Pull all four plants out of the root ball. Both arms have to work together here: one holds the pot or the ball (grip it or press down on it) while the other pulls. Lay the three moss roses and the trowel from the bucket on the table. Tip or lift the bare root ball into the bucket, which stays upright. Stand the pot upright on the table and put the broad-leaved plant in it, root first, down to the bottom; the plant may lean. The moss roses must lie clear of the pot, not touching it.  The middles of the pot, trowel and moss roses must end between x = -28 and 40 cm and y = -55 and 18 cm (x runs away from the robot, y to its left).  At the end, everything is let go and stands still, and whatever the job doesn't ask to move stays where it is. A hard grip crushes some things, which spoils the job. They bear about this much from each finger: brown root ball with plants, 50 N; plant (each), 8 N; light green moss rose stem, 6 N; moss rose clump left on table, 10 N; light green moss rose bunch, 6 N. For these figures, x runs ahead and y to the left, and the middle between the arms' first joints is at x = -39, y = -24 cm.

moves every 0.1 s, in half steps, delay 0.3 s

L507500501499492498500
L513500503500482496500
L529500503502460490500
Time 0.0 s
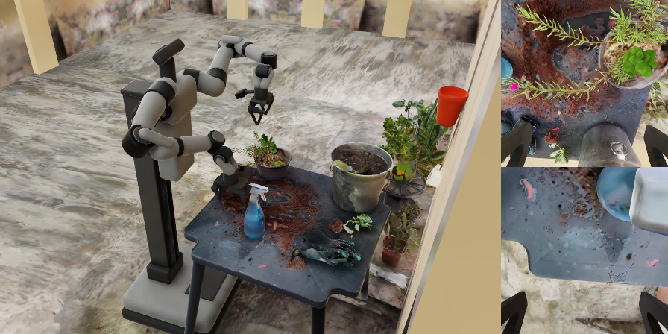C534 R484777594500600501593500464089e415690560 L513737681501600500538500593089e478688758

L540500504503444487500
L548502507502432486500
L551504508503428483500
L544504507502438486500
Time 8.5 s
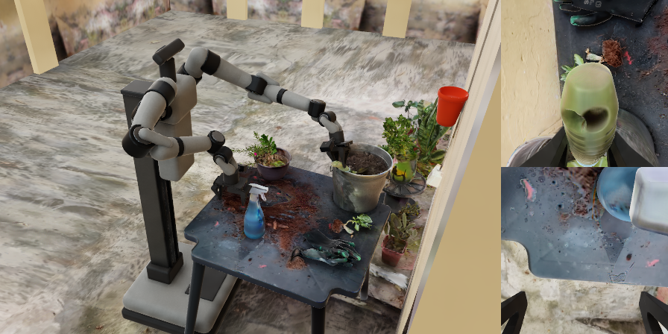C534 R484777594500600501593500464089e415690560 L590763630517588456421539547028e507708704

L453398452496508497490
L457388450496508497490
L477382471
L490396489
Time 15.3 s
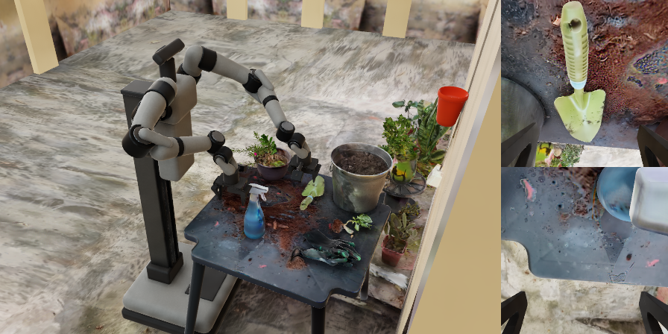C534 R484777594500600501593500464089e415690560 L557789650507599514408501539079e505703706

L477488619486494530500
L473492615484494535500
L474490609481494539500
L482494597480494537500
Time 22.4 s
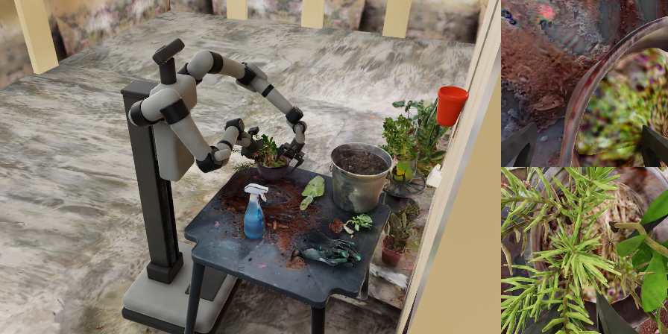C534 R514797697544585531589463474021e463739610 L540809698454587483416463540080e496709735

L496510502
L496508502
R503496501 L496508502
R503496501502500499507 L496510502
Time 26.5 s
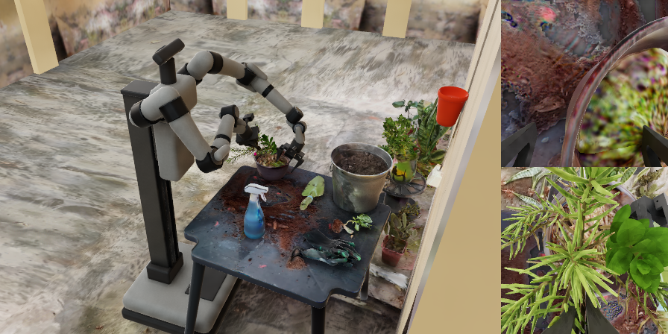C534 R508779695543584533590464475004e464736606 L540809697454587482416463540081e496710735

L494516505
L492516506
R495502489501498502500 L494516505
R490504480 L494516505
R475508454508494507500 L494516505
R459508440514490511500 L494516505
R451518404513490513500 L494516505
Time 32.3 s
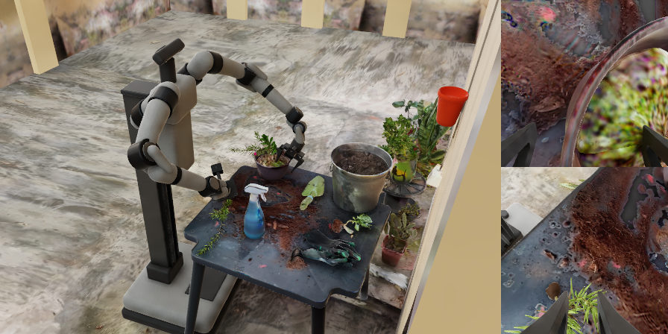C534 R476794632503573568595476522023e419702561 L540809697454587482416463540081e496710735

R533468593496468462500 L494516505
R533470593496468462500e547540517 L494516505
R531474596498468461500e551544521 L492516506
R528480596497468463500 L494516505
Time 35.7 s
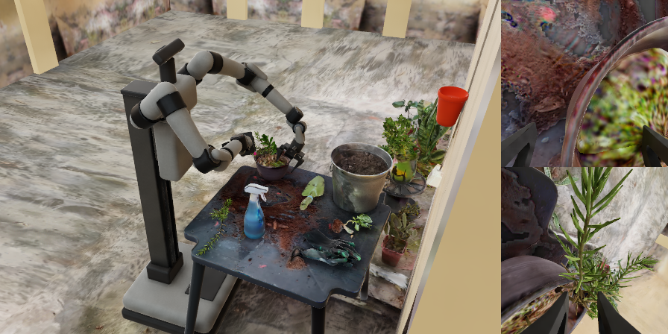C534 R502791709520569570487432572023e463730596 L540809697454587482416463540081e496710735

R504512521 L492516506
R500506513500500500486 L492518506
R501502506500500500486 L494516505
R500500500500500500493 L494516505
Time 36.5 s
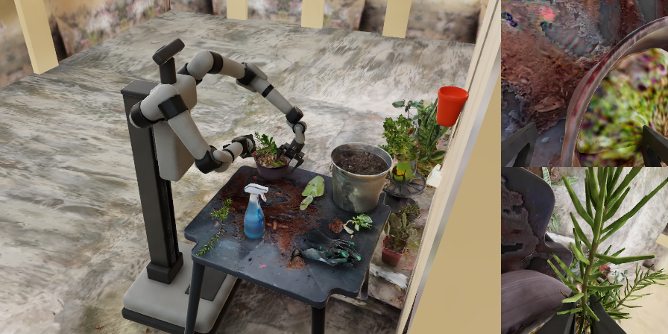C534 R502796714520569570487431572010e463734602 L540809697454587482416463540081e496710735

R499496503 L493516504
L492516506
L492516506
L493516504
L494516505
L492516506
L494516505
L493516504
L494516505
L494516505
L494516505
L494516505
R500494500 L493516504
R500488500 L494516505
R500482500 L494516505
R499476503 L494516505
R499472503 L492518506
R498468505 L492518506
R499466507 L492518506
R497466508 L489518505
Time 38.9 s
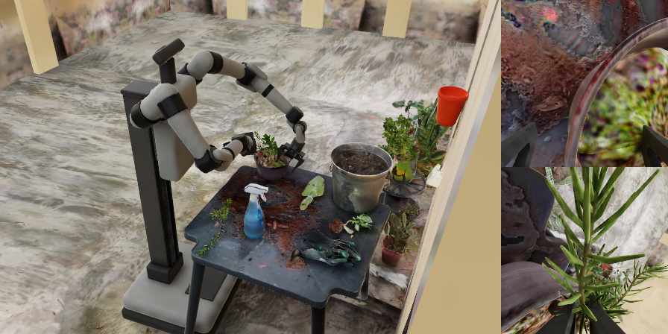C534 R503792713521570568488433573010e464732600 L540808697454587482416464540081e496709735

R496468500 L489518505
R500480496 L489518505
R504496491 L489518505
R505500493 L489518505
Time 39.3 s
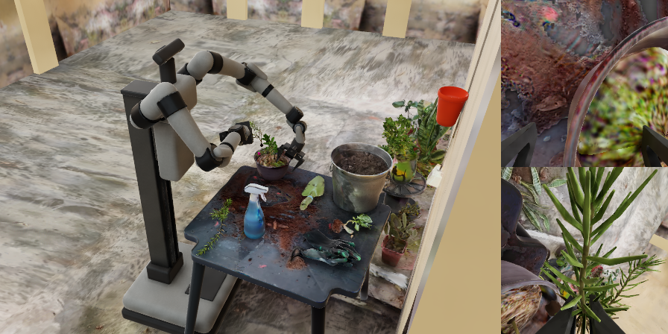C534 R498780718519567572486430570009e464730599 L540808697454587482416464540081e496709735

R509504491 L489518505
R508506489 L489518505
R508508489 L489518505
R508506489 L489518505
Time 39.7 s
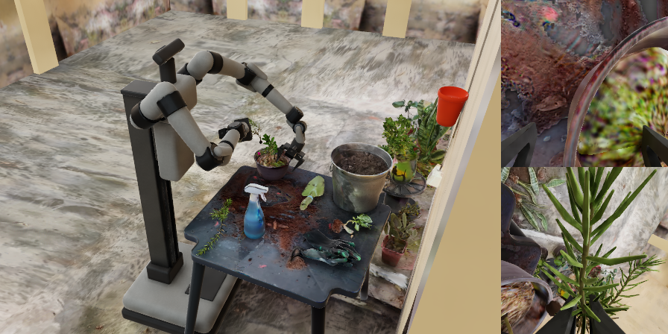C534 R498777719519567572486430570009e465729599 L540808697454587482416464540081e496709735

R507504492 L489518505
R506502495 L489518505
R503504496 L489518505
R501504497 L489518505
L489518505
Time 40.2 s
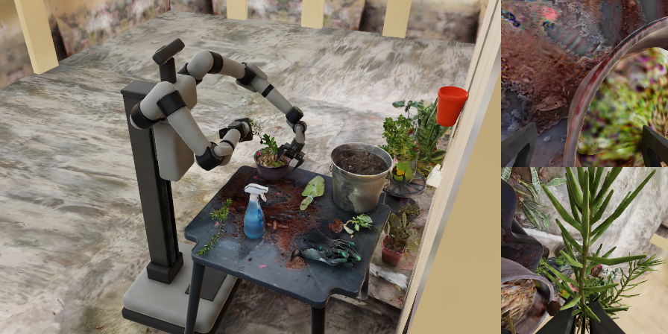C534 R498777718519568571486430570009e465728599 L540808697454587482416464540081e496709735

L489518505
L489518505
R496504488499500498500 L489518505
R494506479496498497500 L489518505
R486512451494492492500 L489518505
R476514434491486487500 L489518505
R469524408487484484500 L489518505
R469526395486484480500 L489518505
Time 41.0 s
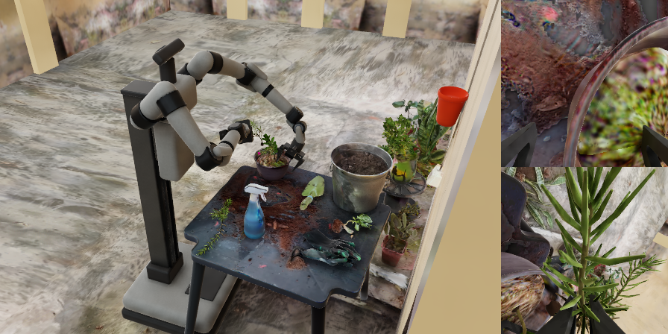C534 R499779715521569569486432572009e464727596 L540808697454587482416464540081e496709735

R468528388485482479500 L489518505
R467528387486482480500 L489518505
R467536391487482482500 L489518505
R467546395485484483500 L489518505
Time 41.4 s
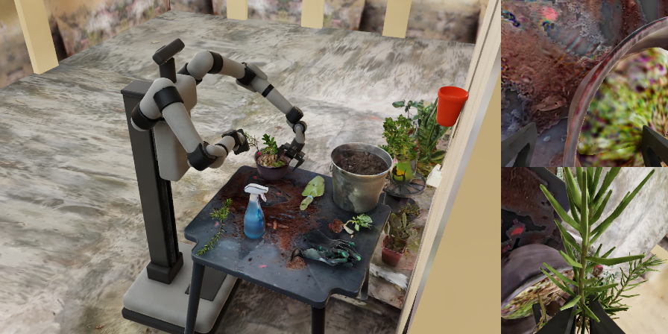C534 R493783697522572565470441575009e458719585 L540808697454587482416464540081e496709735

R471568416488486486500 L489518505
R477578436492488488500 L489518505
R489592456495494494500 L489518505
R485594479 L489518505
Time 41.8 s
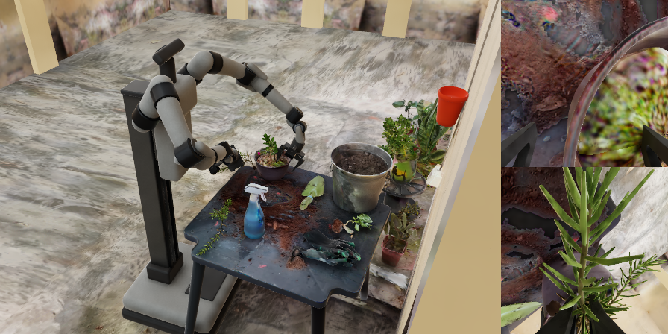C534 R487792675525576560454455576009e450710575 L540808697454587482416464540081e496709735

R487582496501496502500 L489518505
R485562514 L489518505
R492538520 L489518505
R492526515 L489518505
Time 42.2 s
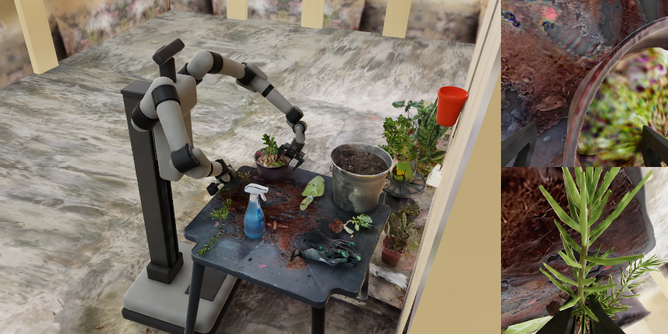C534 R486810664527578557450461578009e448715575 L540808697454587482416464540081e496709735

R494512510502498499522 L489518505
R495504512502498499522 L489518505
R495500512502498499514 L489518505
R494500510 L489518505
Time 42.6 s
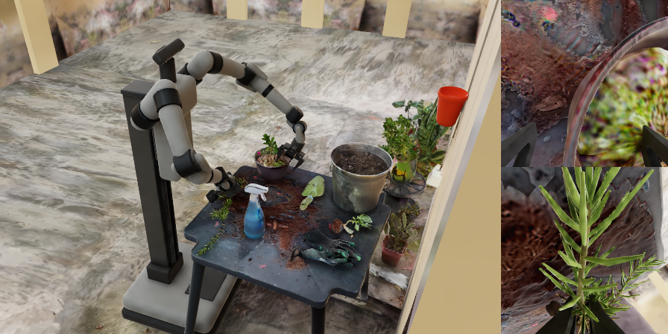C534 R485818665526578557450460577013e448721577 L540808697454587482416464540081e496709735

R494500510 L489518505
R494500510 L489518505
R493500508 L489518505
R496502504 L489518505
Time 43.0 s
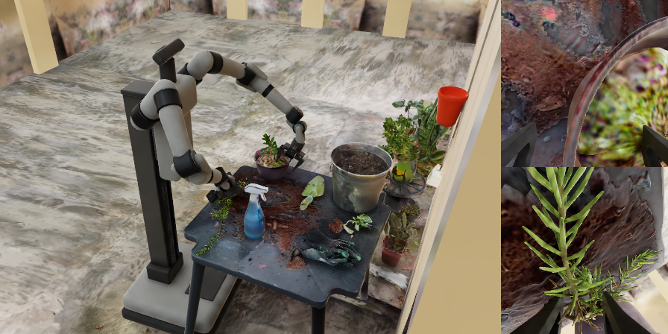C534 R485818665526577558449460577031e448722577 L540808697454587482416464540081e496709735

L489518505
L489518505
L489518505
L489518505
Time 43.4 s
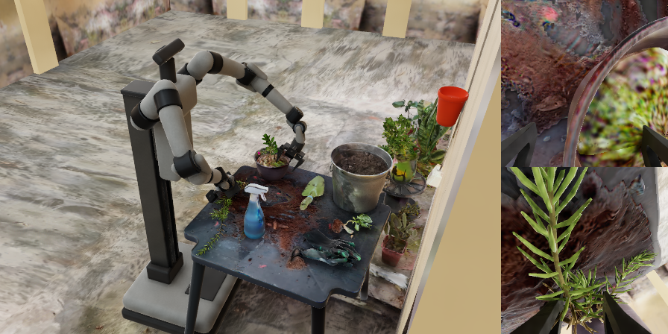C534 R484818666526577558449460576031e448722578 L540808697454587482416464540081e496709735

L489518505
L489518505
L489518505
L489518505
L489518505
L489518505
L489518505
L489518505
R496490493 L489518505
R493482486 L489518505
R487458475 L489518505
R489440461 L489518505
R503426474500504500500 L489518505
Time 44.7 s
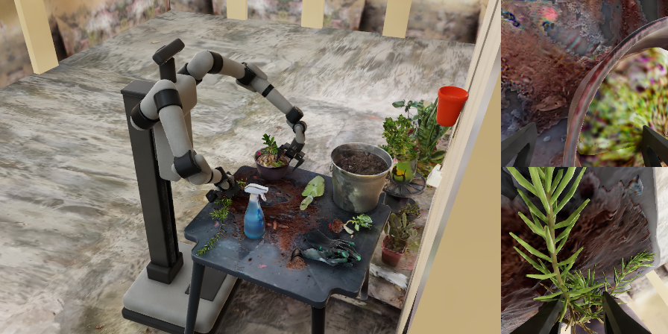C534 R484817667526577559448460576031e448721577 L540808697454587482416464540081e496709735

R511420495500506500500 L489518505
R531432531498514496488 L489518505
R551448557496524493488 L489518505
R561460577496530493494 L489518505
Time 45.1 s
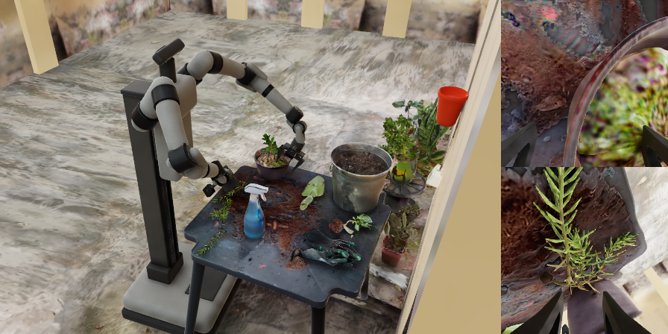C534 R482806663526576559449459576031e446713573 L540808697454587482416464540081e496709735

R555458604503530492500 L489518505
R554462603503534492500 L489518505
R550466596500538491500 L489518505
R547468584499542489500 L489518505
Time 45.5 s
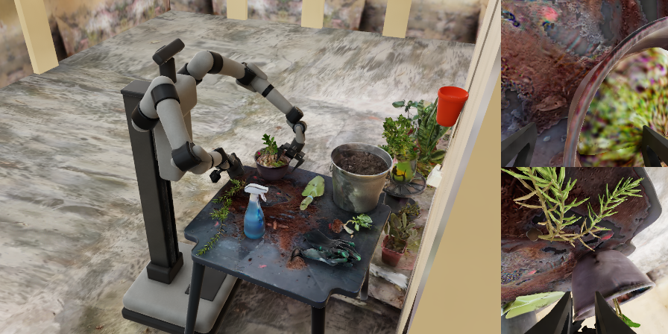C534 R494797673541577549462465586019e449714576 L540808697454587482416464540081e496709735

R545472576501546488500 L489518505
R542484562499544489500 L489518505
R538496553500540491500e522552583 L489518505
R539514537499524494500 L489518505
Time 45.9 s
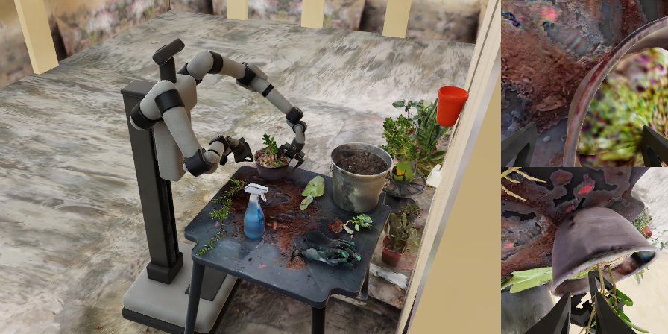C534 R505790690559573534486468594019e457727588 L540808697454587482416464540081e496709735

R539528528499512498500 L489518505
R530524514 L489518505
R521516507 L489518505
R509502509 L489518505
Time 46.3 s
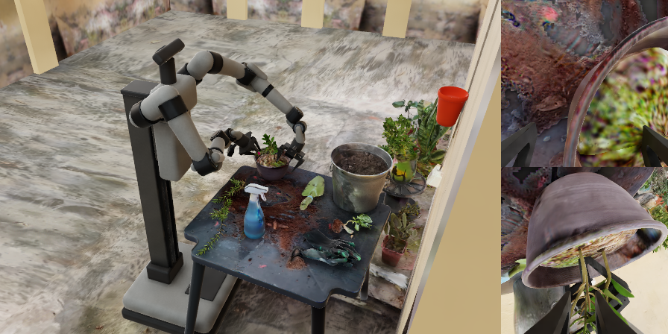C534 R514791699570569518507469595019e461737602 L540808697454587482416464540081e496709735

R504500504 L489518505
L489518505
L489518505
L489518505
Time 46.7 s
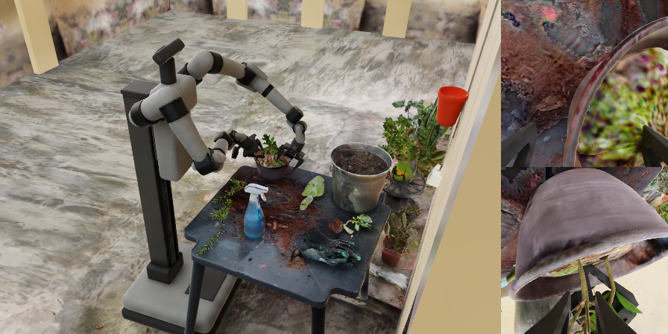C534 R517794700570569516509469595019e461739606 L540808697454587482416464540081e496709735

L489518505
L489518505
L489518505
L489518505
L489518505
L489518505
L489518505
L489518505
R505506497499500498500 L489518505
R510514493496500497500 L489518505
R518520495 L489518505
R521520503 L489518505
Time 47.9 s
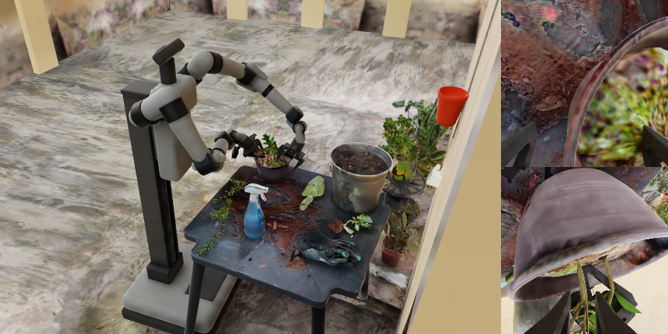C534 R517794700570569517508469595019e461739606 L540808697454587482416464540081e496709735

R520516508 L489518505
R515514508 L489518505
R507506505500500500487 L489518505
R504500503500500500487 L489518505
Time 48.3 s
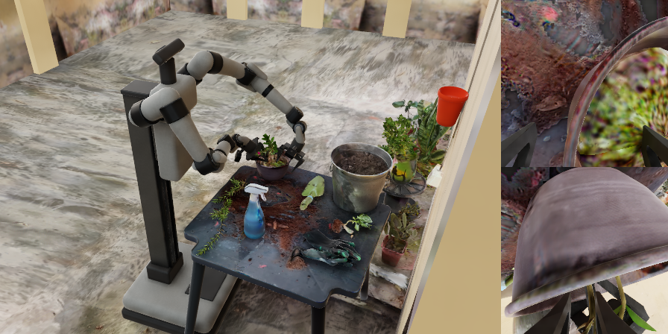C534 R521798699571569515508470595019e461740607 L540808697454587482416464540081e496709735

R499498503499500498495 L489518505
L489518505
L489518505
L489518505
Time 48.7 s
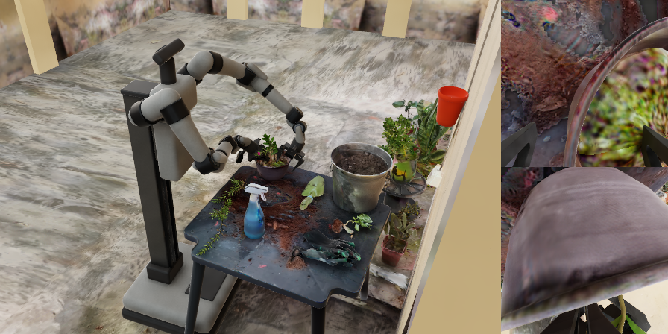C534 R522800700571569516508470595005e461740609 L540808697454587482416464540081e496709735

L489518505
L489518505
L489518505
L489518505
L489518505
L489518505
L489518505
L489518505
L489518505
L489518505
L489518505
L490518507
L489518505
R502494499 L489518505
R501488497 L489518505
R502484495 L489518505
R502480495 L489518505
R503474496 L489518505
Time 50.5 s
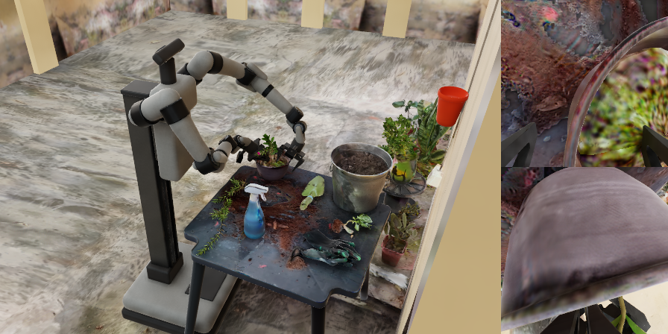C534 R522800700571568515508471595005e461740609 L540809697454587482416464540081e496709735

R504472496502500499508 L490518507
R506472495 L491518509
R504470496 L492518511
R504468496 L491520513
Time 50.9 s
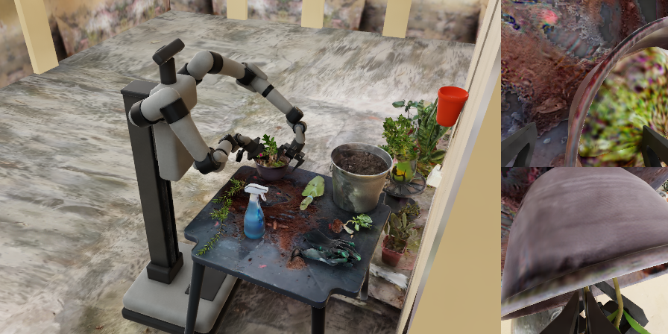C534 R522798699571569515508471595006e462739608 L540808697454587482416464540081e496710735

R508470494 L491520513
R498474487 L493518513
R484476481 L491518513
R474466475 L491518513
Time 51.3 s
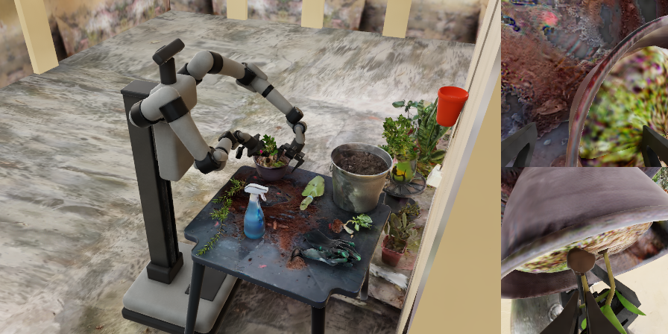C534 R522793700571568516508470595006e462737606 L540808696454587482416464541081e496710735

R471462470 L492518511
R479472477 L492518511
R488484481 L490518512
R494498483 L492518511
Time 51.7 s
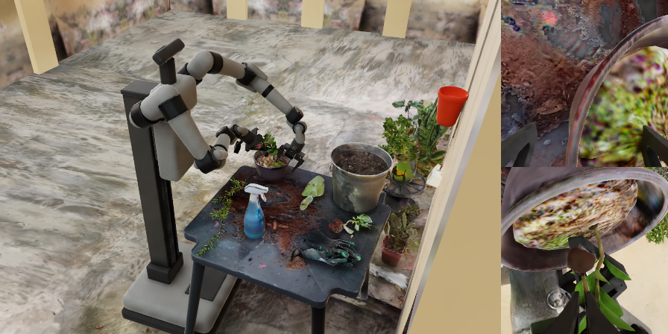C534 R519784698572567517507469595006e463735603 L540808696454587482416464541081e496710735

R496504488 L492518511
R497506490 L490518512
R498506492 L491518513
R498506492 L492518511
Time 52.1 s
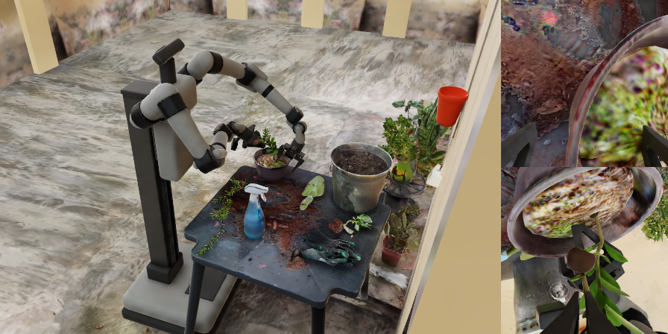C534 R517780697572567517507469595006e463732600 L540808696454587482416464541081e496710735

R498506492 L491518509
R499504494 L492518511
R500502496 L493518513
L492518511
L490518512
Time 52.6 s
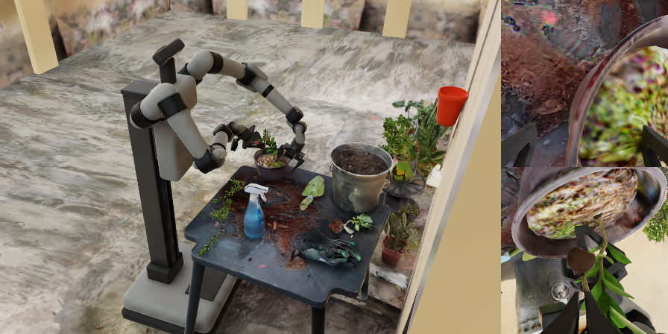C534 R517781696572568516508469595006e462732600 L540808696454587482416464541081e496710735

L492518511
L492518511
L492518511
R502498495504504503500 L492518511
R502498490508506507500 L490518512
R507496479519518515500 L490518512
R512494470529526521500 L492518511
R509500460539534528500 L492518511
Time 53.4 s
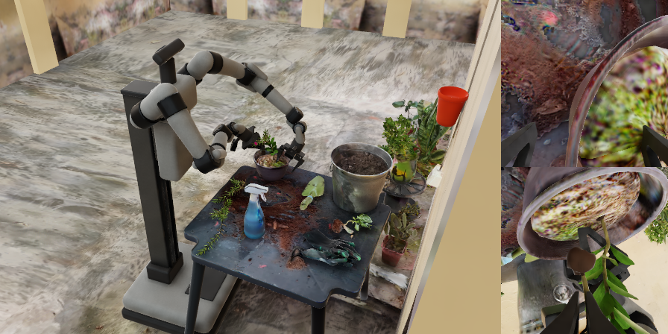C534 R516781695571569516509469595006e462733599 L540808696454587482416464541081e496710735

R507504452543540532500 L492518511
R508512449547544535500 L492518511
R509514451548544537500 L492518511
R507524452545542536500 L490518512
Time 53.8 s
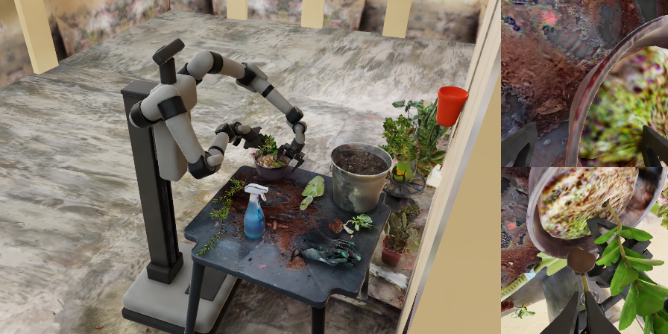C534 R519779688562576518533453582006e457736594 L540808696454587482416464541081e496710735

R507526452546540533500 L490518512
R505538453546540533500 L492518511
R507544452544540534500 L492518511
R503558458541538533500e452540506 L492518511
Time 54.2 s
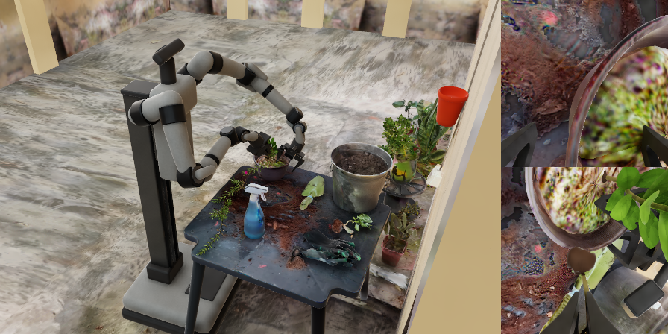C534 R522781678549583527567444549006e447744590 L540808696454587482416464541081e496710735

R503568462538536530500e454538512 L492518511
R503588470528528524500 L491518513
R501608475521522519500 L493518513
R494612492513512513500 L492518511
